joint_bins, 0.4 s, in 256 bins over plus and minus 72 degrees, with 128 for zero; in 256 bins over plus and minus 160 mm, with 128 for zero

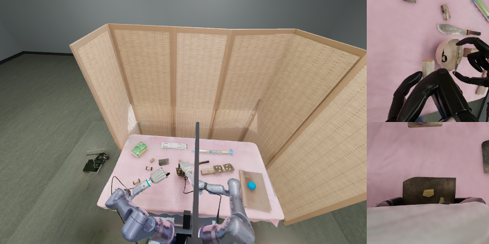R joints 65 -110 43 -90 -6 59 -84, 417 69 102, -16 48 -86, 95 32 0, 73, tips -13 82 129, -22 142 139, -28 80 91, -40 81 72, -56 80 65. L joints -33 -97 2 -46 114 93 12, 375 182 127, 22 -54 -81, 29 -76 58, 20, tips 28 95 108, 52 117 129, 42 81 77, 52 80 59, 66 80 48. Camera -103 27 1233, 69 4 -72, 8 -100 2

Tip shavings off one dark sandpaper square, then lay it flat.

97 130 135 134 110 80 152 140 128 128 128 128 128 128 128 128 128 128 128 128 128 128 128 128 128 128 128 128 128 128 0 128 128 128 128 128 128 128 128 128 128 128 128 128 128 128
